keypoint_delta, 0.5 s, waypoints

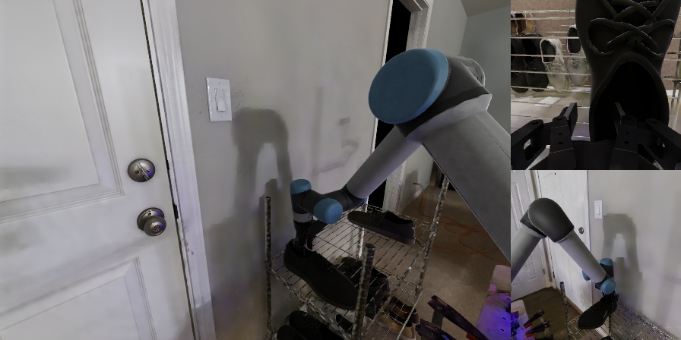R 189 528 685, 13 99 9, -76 16 -63, 42. Camera 466, -1 26 97, 100 4 0

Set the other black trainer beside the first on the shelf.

R493444496496500498503499504
